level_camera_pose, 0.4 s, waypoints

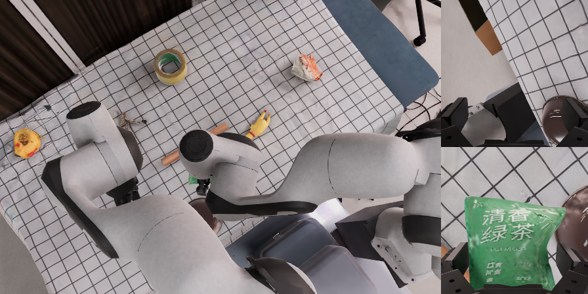R -38 1075 175, 3 100 0, -14 0 -99, 79. L -215 961 50, 15 81 -57, -2 58 82, 85. Camera 1184, 0 97 23, 100 0 0
R490769294503600500486500401079 L446740263515581443498558582085

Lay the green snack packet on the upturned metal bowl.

R486770272500600500498500400079 L446740263515581443498557582085
